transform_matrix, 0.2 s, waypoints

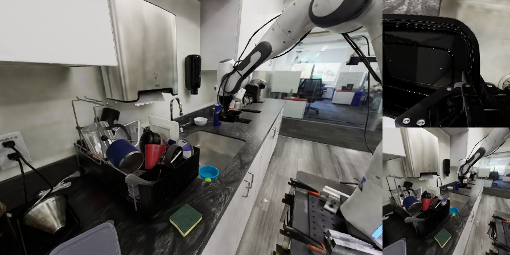R 610 -319 166, 4 -29 -96, -14 94 -29, 9. Camera 247 570 441, 54 -77 -34, -82 -58 0
matrix: -0.989 -0.144 0.043 0.610 -0.150 0.945 -0.291 -0.319 0.001 -0.294 -0.956 0.166; gripper: 0.009

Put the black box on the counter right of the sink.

matrix: -0.998 0.062 -0.024 0.593 0.066 0.944 -0.324 -0.427 0.003 -0.325 -0.946 0.107; gripper: 0.000
